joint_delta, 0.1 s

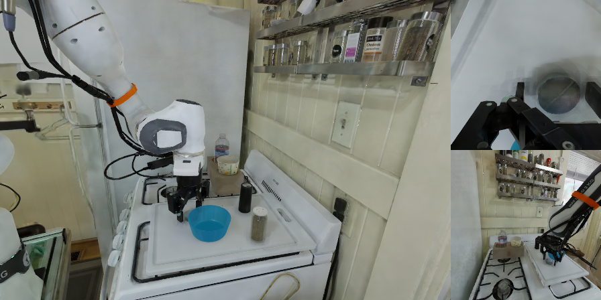R joints -8 2 12 -148 -1 149 75, 446 30 78, 0 0 -100, 95 33 0, 68. Camera 245 -545 504, 45 83 -33, 88 -47 4

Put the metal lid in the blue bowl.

R498524497506490520505499
